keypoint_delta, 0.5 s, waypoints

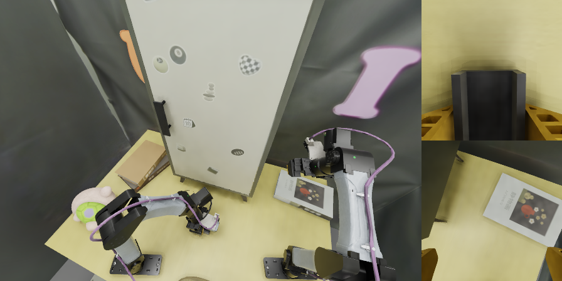R 356 571 375, 0 88 48, 100 0 0, 93. L -43 872 268, 29 95 -11, -33 0 -94, 50. Camera 889, -1 73 68, 100 1 0

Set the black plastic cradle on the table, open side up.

R500500500 L505498500507498506502498485
